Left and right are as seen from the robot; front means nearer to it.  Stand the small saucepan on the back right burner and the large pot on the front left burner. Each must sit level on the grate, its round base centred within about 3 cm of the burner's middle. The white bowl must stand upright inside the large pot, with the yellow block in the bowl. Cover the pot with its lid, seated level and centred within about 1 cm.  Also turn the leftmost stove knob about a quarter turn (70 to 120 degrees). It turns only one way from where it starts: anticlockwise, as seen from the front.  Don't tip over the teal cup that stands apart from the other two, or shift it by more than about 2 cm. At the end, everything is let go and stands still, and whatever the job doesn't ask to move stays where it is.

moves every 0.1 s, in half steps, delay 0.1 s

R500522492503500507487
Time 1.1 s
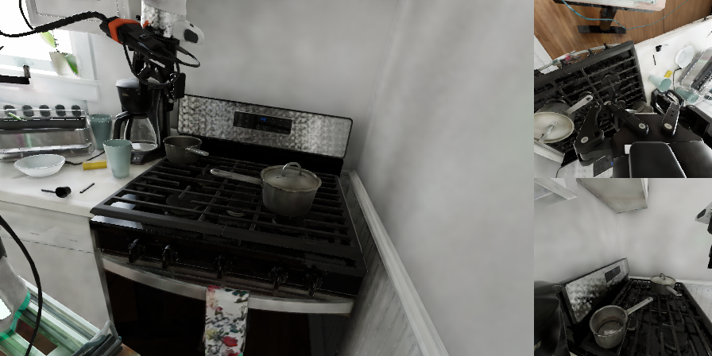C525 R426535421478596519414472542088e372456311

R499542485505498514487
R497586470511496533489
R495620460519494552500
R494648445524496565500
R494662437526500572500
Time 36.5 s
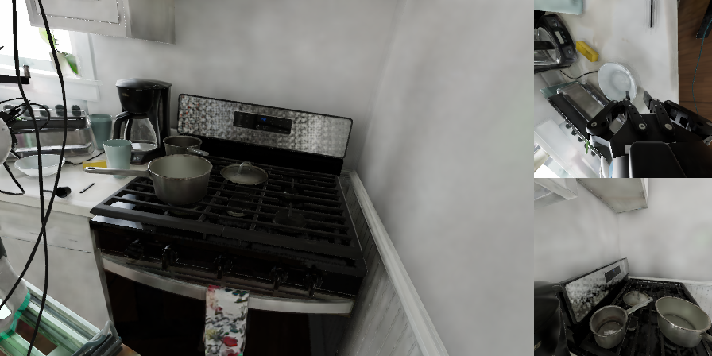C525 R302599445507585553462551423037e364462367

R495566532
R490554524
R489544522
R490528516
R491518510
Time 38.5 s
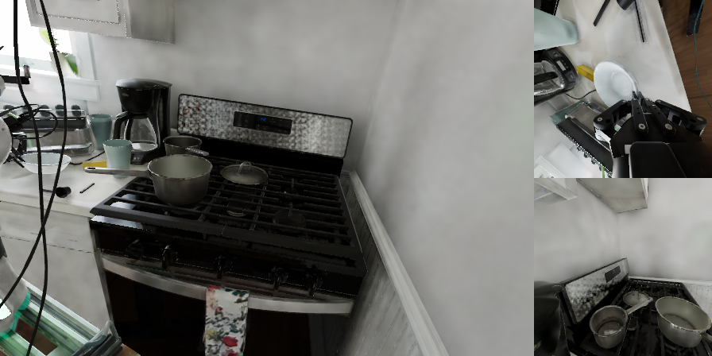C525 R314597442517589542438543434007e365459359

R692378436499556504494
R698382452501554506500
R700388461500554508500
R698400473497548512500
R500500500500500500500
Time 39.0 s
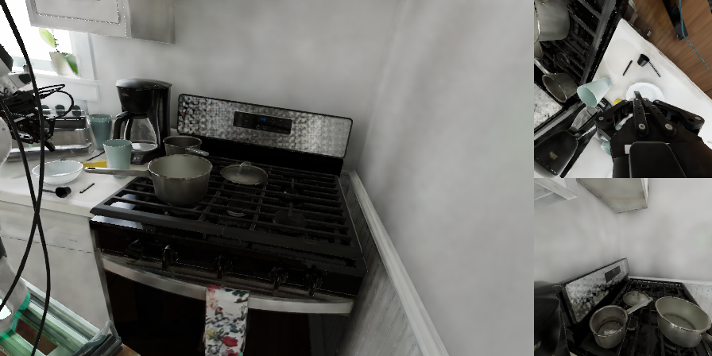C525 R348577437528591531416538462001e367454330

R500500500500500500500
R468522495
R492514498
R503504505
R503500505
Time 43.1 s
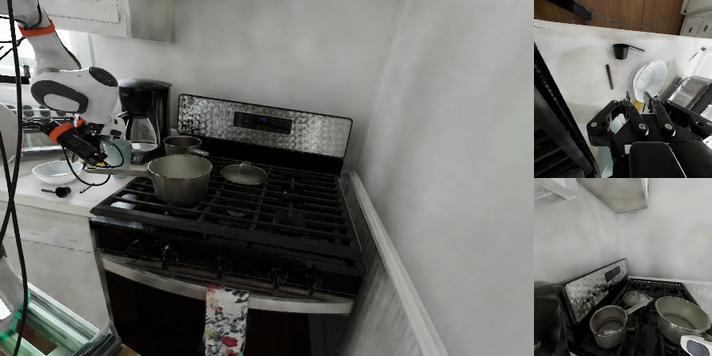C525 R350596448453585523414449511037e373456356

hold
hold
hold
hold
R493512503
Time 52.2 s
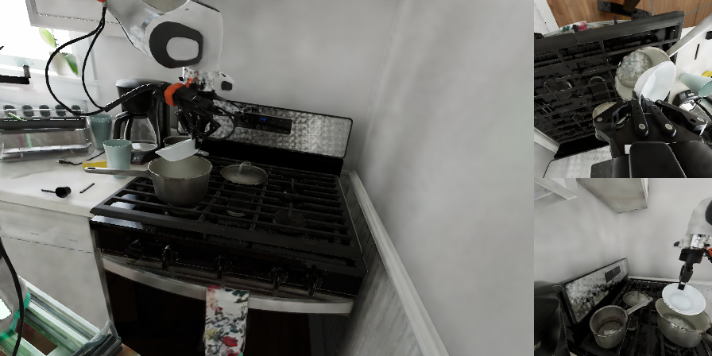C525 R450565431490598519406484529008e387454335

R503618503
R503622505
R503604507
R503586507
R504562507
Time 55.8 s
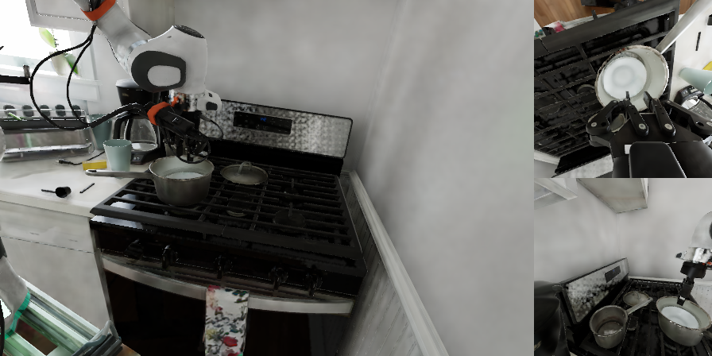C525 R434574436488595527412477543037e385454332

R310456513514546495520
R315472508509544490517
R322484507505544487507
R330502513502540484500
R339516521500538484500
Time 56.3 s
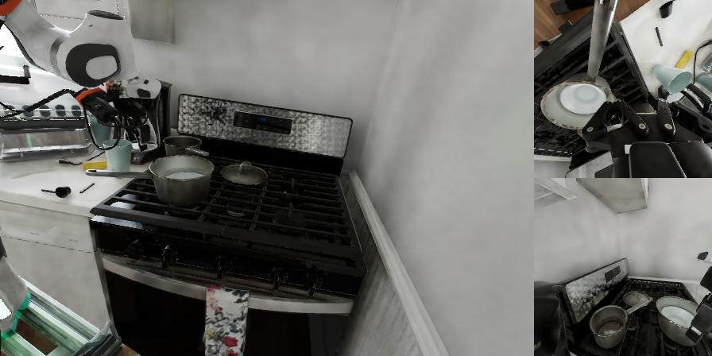C525 R396572442499594533424478561057e375454323

R350532534497536487500
R357544548494532490500
R368560573493528496500
R372568597491524502500
R380576624493520511500
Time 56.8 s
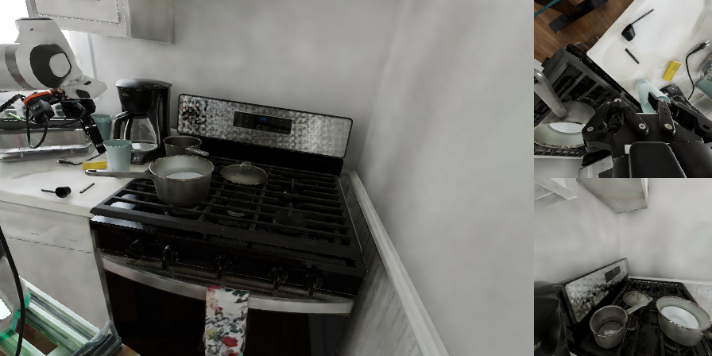C525 R366581447510595529434485573056e368455335

R384582641496518518500
R396582654500516527500
R404580660503516531500
R426564641504514528500
R445548619505514522500
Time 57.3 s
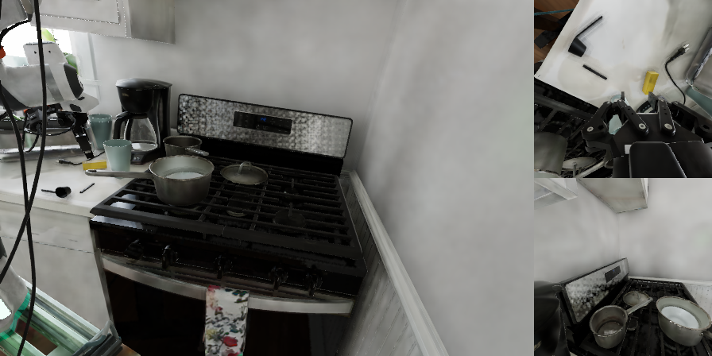C525 R347595468499596528441477577056e378460365

R467524580505512512500
R481504553505510505500
R494488534504508499500
R500478525505506497500
R506476520505506495500
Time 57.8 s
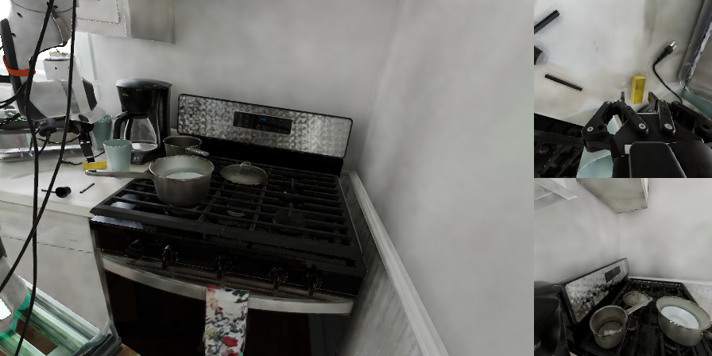C525 R342601476493596528445473579056e383467378

R508478518505506495500
R507482512503504495500
R509488506
R508492500
R507494497
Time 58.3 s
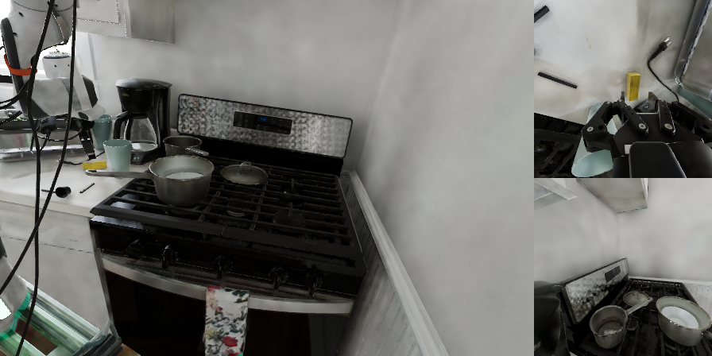C525 R342599479495595530446472579056e383467378

R505496495
R503498497
R503500497
R501502496
R501502496
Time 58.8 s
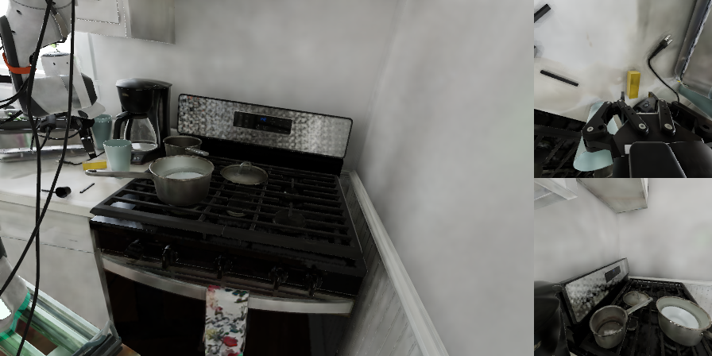C525 R342598479496595530446473580056e382466377

R499502496
R499502496
R499502496
R501502496
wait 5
R497514505
R491530510
R488552518
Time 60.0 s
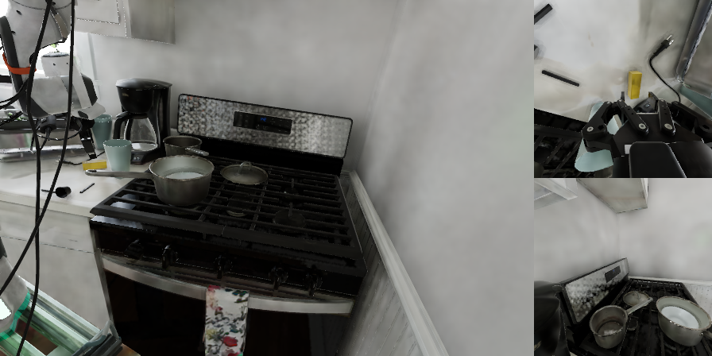C525 R343599478497596529446474580056e382467378

R480570524
R479572530
R480570534501502506500
R481558537501502506500
R483550535501502506500
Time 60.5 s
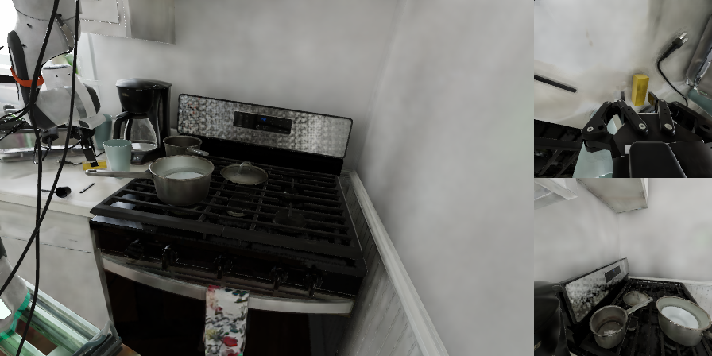C525 R343608479498596529446474580056e381470383

R484536531
R486526525
R485518521
R485514519
R486514517503500505460
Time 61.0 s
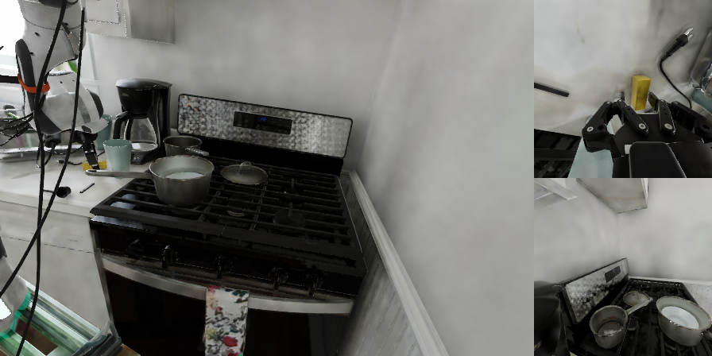C525 R342611481497596529446474580056e381473387

R488514518501500504460
R490514514501500502460
R493512511500500502460
R496486499500500502467
R499464485500500502469
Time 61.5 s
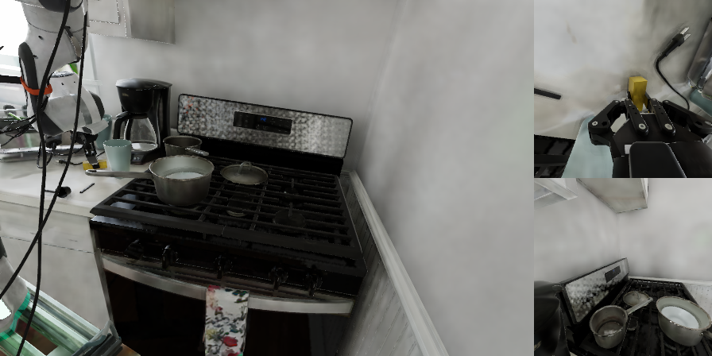C525 R341611483496595530446472580031e382474387

R507424481499496504470
R515384479498492508470
R537358482495484511490
R558350479493478511490
R588352474489478510490
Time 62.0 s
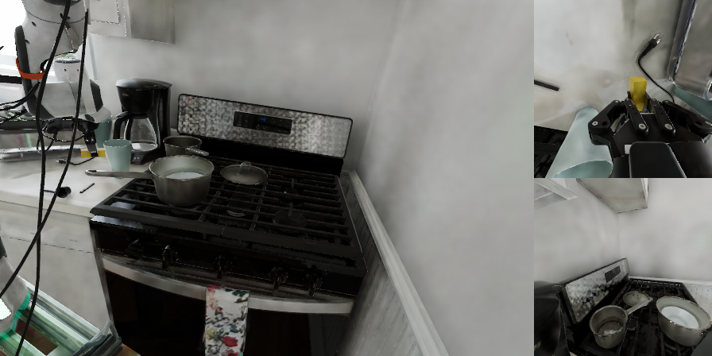C525 R341594487485594530447467578031e386469380

R606358470486478509490
R629378448481488502490
R641392435477496494490
R647420409477506484490
R648442389477512476490
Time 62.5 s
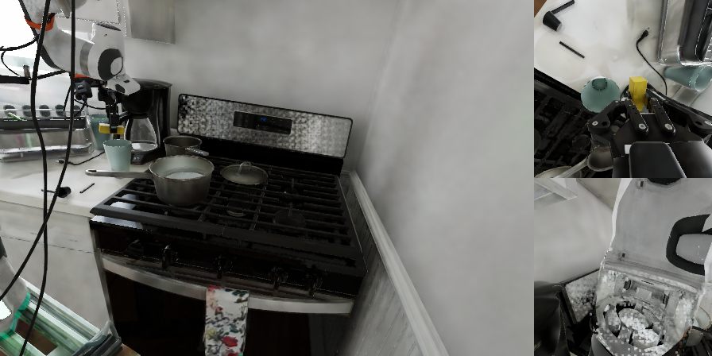C525 R365572484480596521447471580031e389461364

R648468371478516470490
R649488356477516466490
R655506348480514464490
R658514346482512465490
R657520348485506470490
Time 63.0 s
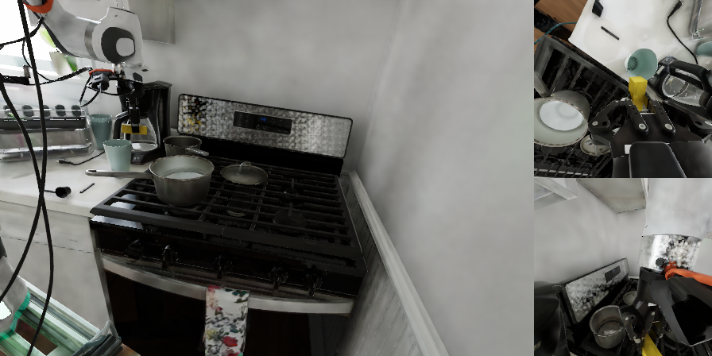C525 R393569467498599512454488588031e377456352

R659522351486502474490
R661520357491494479490
R665516368494486482490
R660506380495482486490
R653498390496480489490
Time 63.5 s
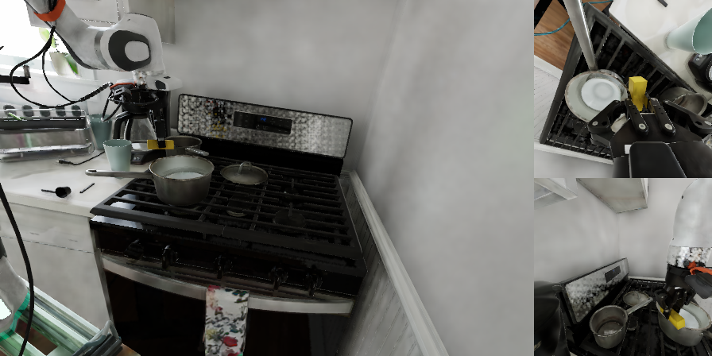C525 R424572446508599508452497588031e372454346

R620490411496484493490
R589484429496486493490
R546488451495490495490
R518490469497490495490
R501490478497492497490
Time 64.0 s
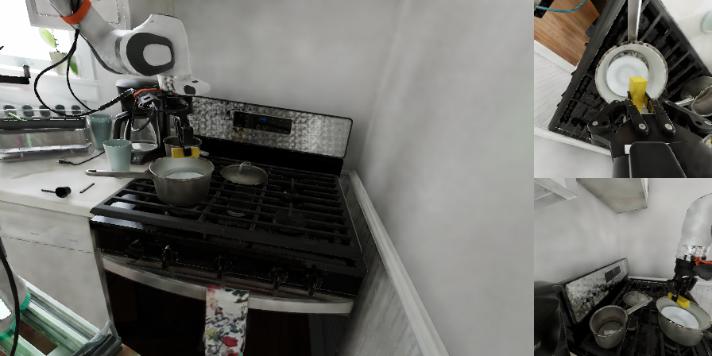C525 R441571437510599508449498586031e374454345

R499492479497492497490
R499492479497494497490
R497492479497494497490
R497494479
R495498478
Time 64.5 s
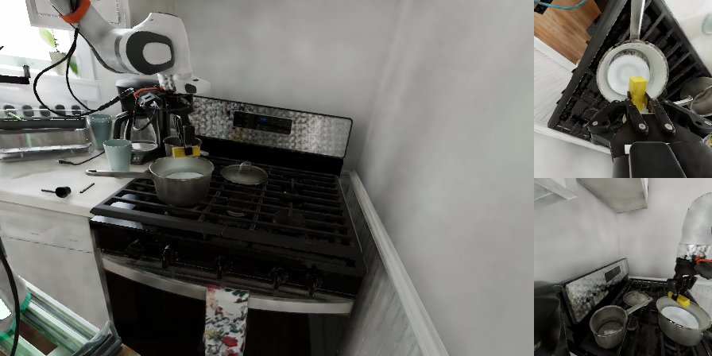C525 R442570436511599508446499584031e372454344

R494500482
R494502490
R495502497
R495502503
R497502503
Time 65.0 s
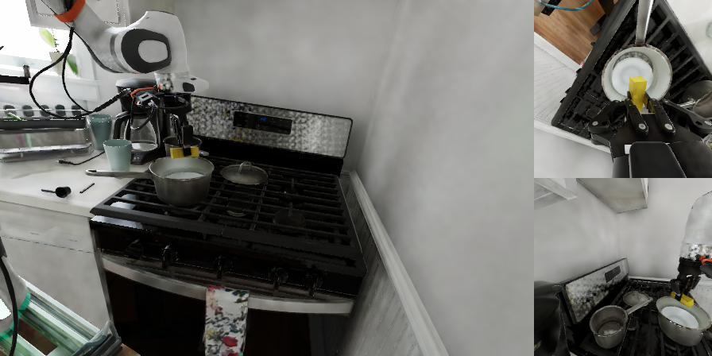C525 R441570434512599506446501584031e370454343

R499500504
R501500504
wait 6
R499524504
R498546501
R498586501
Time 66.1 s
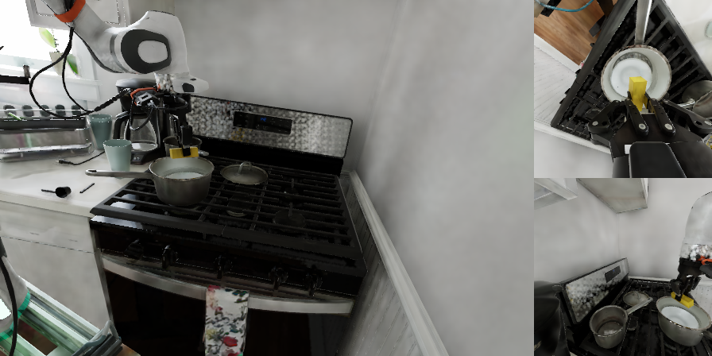C525 R441571434510599506446500584030e372454344

R500616502
R501632502
R499634504
R498608508
R495582511
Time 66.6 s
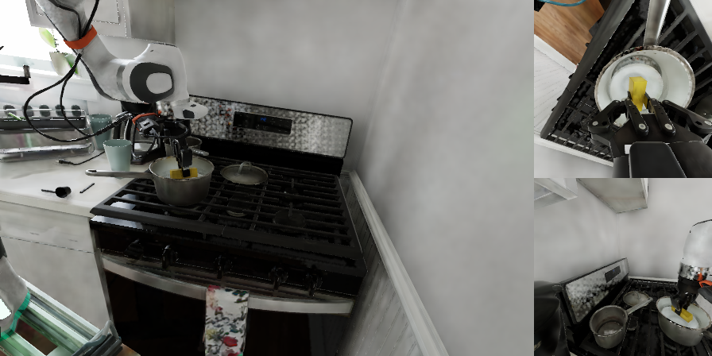C525 R441591432511599505445502583030e384455349

R495556513
R497540512
R500524510505504497490
R500516508
R498510508
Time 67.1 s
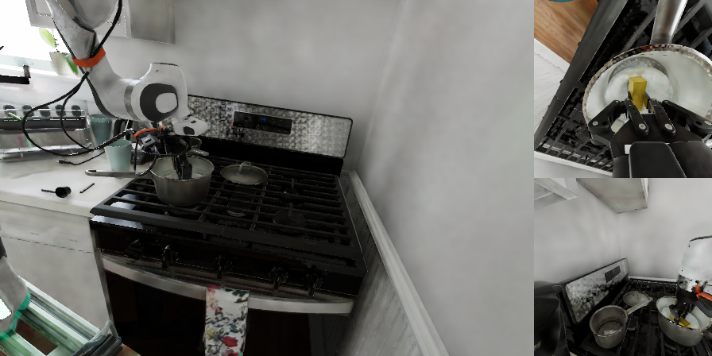C525 R441598433510599506445501584030e392457352

R498508508
R498508508
R498508508
R497508505
R495506503
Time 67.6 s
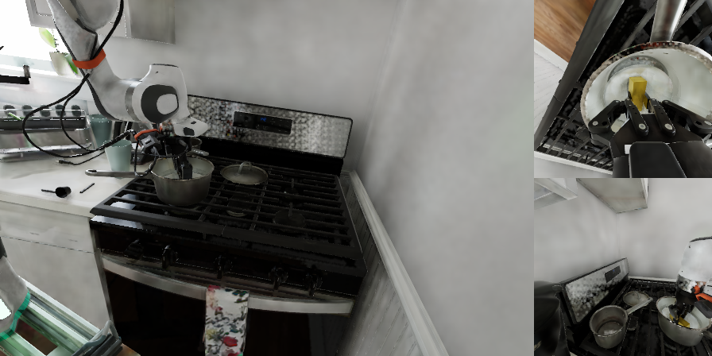C525 R441598434511599507446500584030e393458352

R496504501
R496502501
R496502499
R496502499
R497502497
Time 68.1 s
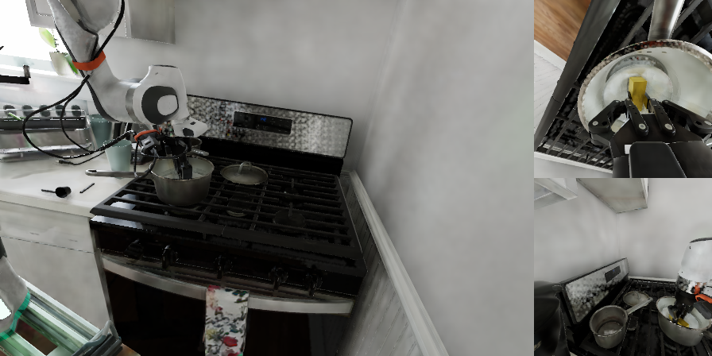C525 R441599434511599507446500584030e393458353

R497502497
R497502497
R497502497
R497502497
R497502497
R497502497500498500515
R497502497500498500515
R497502497498498500515
R500498500500500500507
R507472504
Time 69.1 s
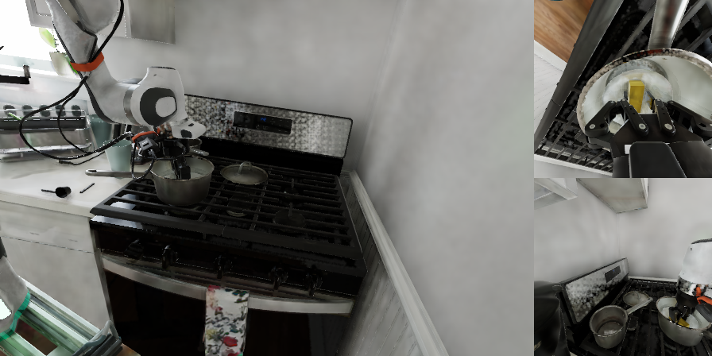C525 R439600433510599507446500584045e392457352

R511450505
R511414505
R510382502
R509384504497496497500
R509396504495496497500
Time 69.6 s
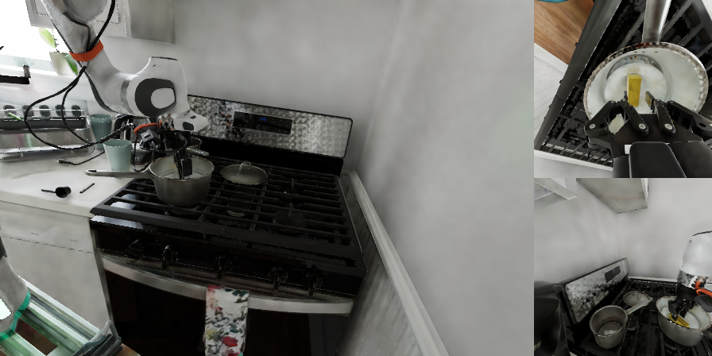C525 R441592435510599509448498585045e388456351

R532420522497492497500
R556438540499490498500
R590450571503482497500
R620460594505476495500
R633486616508470494500
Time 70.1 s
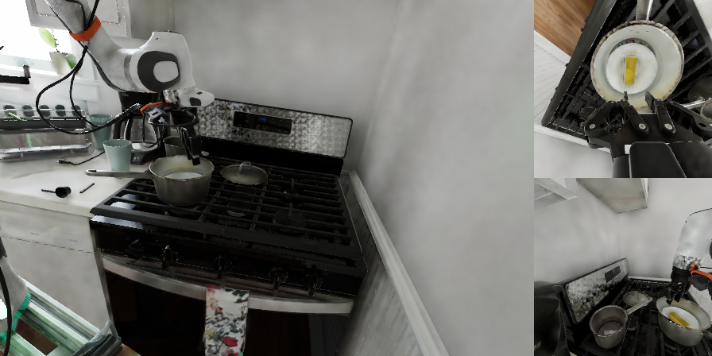C525 R450577443517598512442500582045e386456350

R637510631510468494500
R630538644510472494500
R624556655510476494500
R613564654507484496500
R606562652505490497500
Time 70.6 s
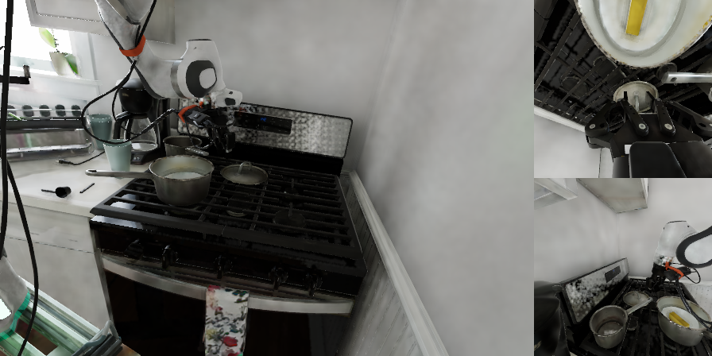C525 R471581464520596520430500571045e406465360

R591546628
R580530603
R559514563
R543500535
R529494515
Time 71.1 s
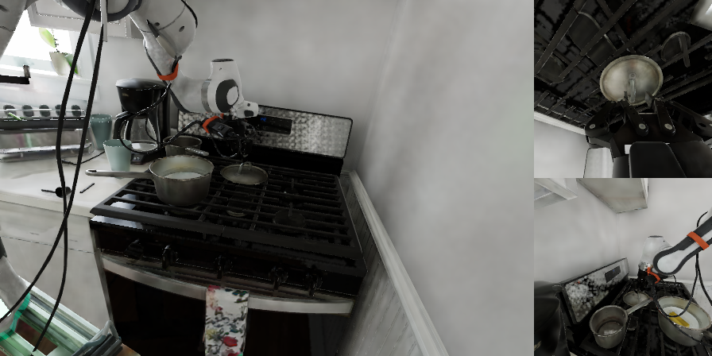C525 R481588481520595523428498570045e419477371

R521490505
R518490500
R517492498
R515494499
R510498500
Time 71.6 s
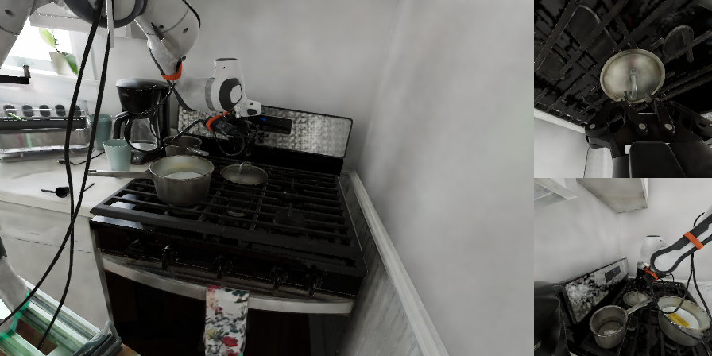C525 R483587482520595522429499570045e420479372

R504502501
R502504500
hold
hold
hold
